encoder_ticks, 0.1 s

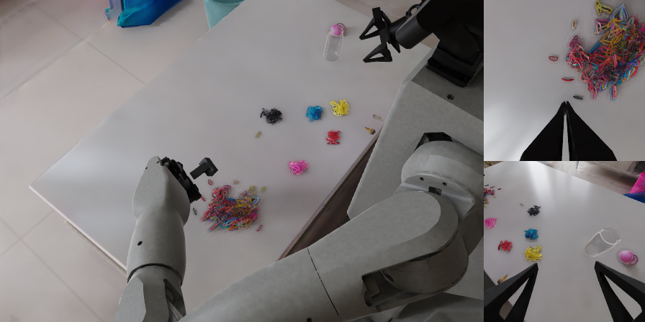R joints -36 -97 81 106 -64 6 19, 418 -476 146, 57 48 -67, 64 -77 0, 89. L joints 56 56 -88 -96 4 18 52, 515 205 56, 2 -29 -96, -96 26 -9, 4. Camera 21 564 1209, 34 -40 -85, -76 -65 0
1640,944,2967,3254,1318,2113,2264,89,2691,2685,1043,957,2089,2254,2645,4

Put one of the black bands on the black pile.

1640,944,2967,3254,1318,2113,2264,90,2693,2645,1044,953,2089,2288,2643,1
